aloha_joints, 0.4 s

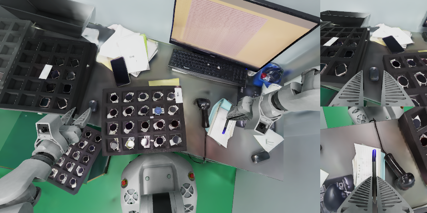R joints 82 -56 -160 -100 -3 29 45, 465 -329 110, 5 6 -100, 50 86 7, 8. L joints 62 16 -17 -138 -10 77 -18, 540 324 104, 76 -8 -64, -11 -99 0, 52. Base. Head -16 52. Camera 354 28 705, 29 -7 -95, -8 -100 5
[1.087, 0.286, -0.305, -2.409, -0.176, 1.349, -0.311, 0.43, 1.434, -0.978, -2.796, -1.744, -0.057, 0.497, 0.784, 0.07, 0.000, 0.000, 0.000, -0.288, 0.912]

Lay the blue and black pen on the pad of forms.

[1.087, 0.286, -0.305, -2.409, -0.176, 1.349, -0.311, 0.45, 1.359, -1.013, -2.763, -1.749, -0.104, 0.464, 0.773, 0.04, 0.000, 0.000, 0.000, -0.287, 0.912]
